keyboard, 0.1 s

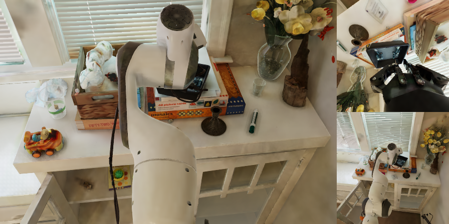R 7 549 753, -3 81 58, -95 -21 24, 25. Camera 1170, 0 71 71, 100 0 0

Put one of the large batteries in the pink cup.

> f12 w7 i1 e1 j1 x4
